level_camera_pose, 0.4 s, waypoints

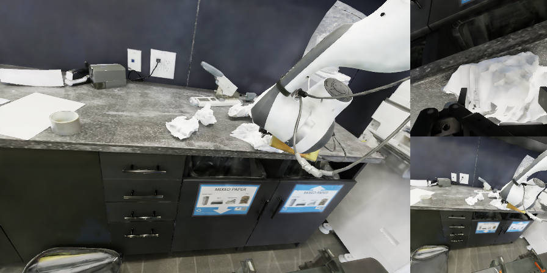R 332 368 626, 5 80 60, -97 -9 21, 85. Camera 432, 10 54 84, 98 -18 0
R583592406505580560403491521085

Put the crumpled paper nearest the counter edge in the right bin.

R583592407506580560403491521023
